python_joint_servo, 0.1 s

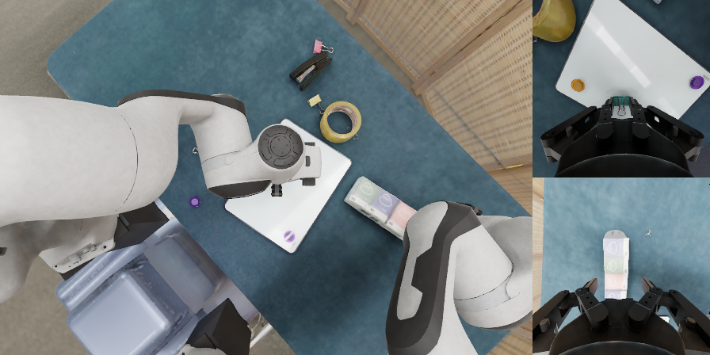R joints -8 25 4 -107 -2 132 23, 634 -291 137, 0 1 -100, -94 -33 0, 85. L joints -25 17 0 -137 0 156 -30, 458 41 44, 1 0 -100, -63 -77 -1, 30. Camera 376 -20 841, 7 8 -99, 78 -62 0
right.servo_j([-0.136, 0.429, 0.075, -1.876, -0.033, 2.304, 0.399])
right.gripper.move(0.085)
left.servo_j([-0.429, 0.305, 0.003, -2.397, 0.003, 2.718, -0.531])
left.gripper.move(0.030)

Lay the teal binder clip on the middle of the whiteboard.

left.servo_j([-0.447, 0.354, -0.001, -2.342, -0.004, 2.692, -0.572])
left.gripper.move(0.000)
